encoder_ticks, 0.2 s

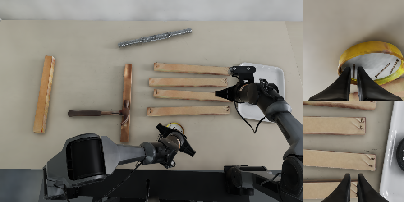R joints 0 82 -40 3 30 -2, 296 -307 109, 36 -1 -93, -2 -100 1, 9. L joints -79 116 -62 52 25 98, 158 -106 23, 38 -29 -88, 65 76 3, 9. Camera 1 4 851, 34 -1 -94, -2 -100 0
2044,2980,1592,2077,2395,2028,9,1151,3369,1337,2637,2331,3159,9

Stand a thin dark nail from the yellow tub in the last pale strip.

2044,2980,1592,2077,2395,2028,8,1158,3371,1344,2653,2315,3147,8
